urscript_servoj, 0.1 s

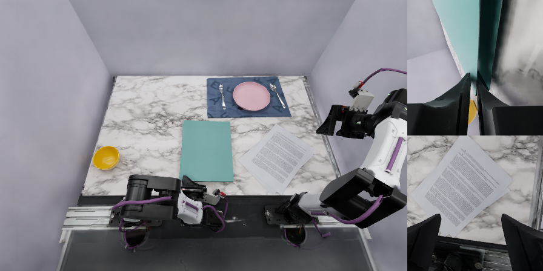R joints -40 78 80 -68 -31 -30, 257 -423 236, 60 18 -78, 1 -98 -22, 82. L joints -94 110 39 -32 -67 -12, 142 116 29, 92 3 -39, -39 3 -92, 7. Camera -108 44 852, 49 -1 -87, -1 -100 0
servoj([-0.7030, 1.3646, 1.4001, -1.1894, -0.5483, -0.5191]) # right
rq_move(0) # right
servoj([-1.6417, 1.9172, 0.6747, -0.5598, -1.1629, -0.2121]) # left
rq_move(234) # left

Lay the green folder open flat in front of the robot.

servoj([-1.6416, 1.9083, 0.6671, -0.5496, -1.1611, -0.2127]) # left
rq_move(255) # left
